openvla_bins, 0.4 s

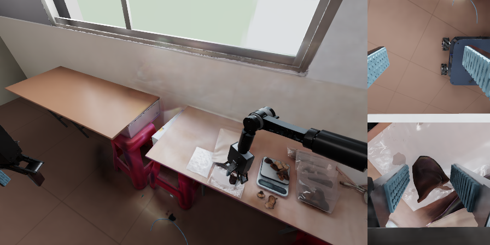R 232 265 826, 0 75 66, -51 -57 65, 52. L -444 168 487, -1 77 64, 100 0 2, 84. Base. Camera 764, 0 -75 -66

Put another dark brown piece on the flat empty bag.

127 121 121 127 128 127 157 128 128 128 128 128 128 255 128 128 128
